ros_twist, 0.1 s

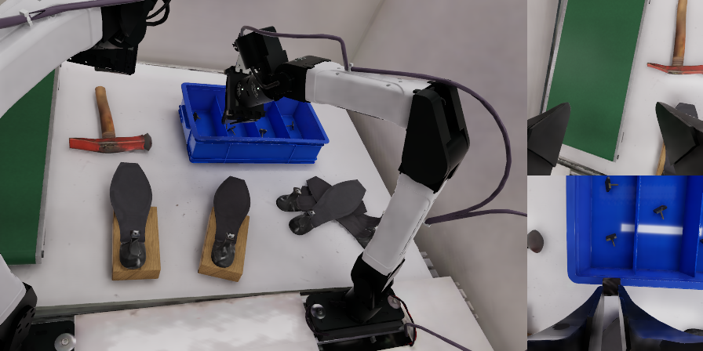R 398 -91 146, 65 11 -75, 8 -99 -7, 15. L 324 215 308, 76 32 -57, 19 -94 -27, 87. Camera -267 192 715, 61 -39 -69, -25 -92 30

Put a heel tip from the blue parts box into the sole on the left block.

right_twist: {linear: {x: -0.065, y: 0.052, z: 0.008}, angular: {x: -0.03, y: -0.14, z: 0.09}}
right_gripper: {position: 0.000}
left_twist: {linear: {x: 0.000, y: 0.000, z: 0.000}, angular: {x: 0.00, y: 0.00, z: 0.00}}
left_gripper: {position: 0.087}
